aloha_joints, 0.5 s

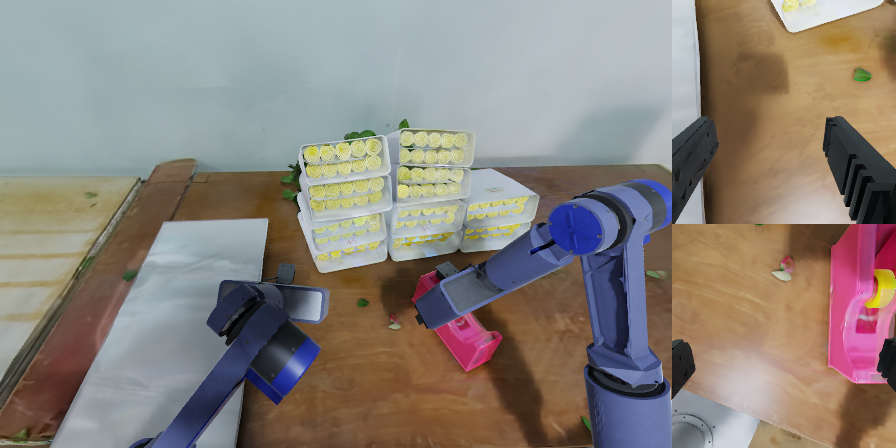R joints -18 91 76 -112 12 123 -3, 625 -184 211, 31 14 -94, 43 -90 0, 82. L joints 14 116 -51 -84 18 97 -34, 669 76 179, 60 -7 -79, -11 -99 0, 46. Base. Camera 325 -1 674, 74 -1 -67, 0 -100 1
[0.243, 2.025, -0.888, -1.465, 0.315, 1.693, -0.585, 0.56, -0.319, 1.585, 1.323, -1.961, 0.218, 2.147, -0.056, 1.00, 0.000, 0.000, 0.000]

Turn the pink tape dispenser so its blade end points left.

[0.243, 2.025, -0.888, -1.465, 0.315, 1.693, -0.585, 0.56, -0.318, 1.585, 1.324, -1.961, 0.218, 2.147, -0.057, 1.00, 0.024, -0.006, -0.015]
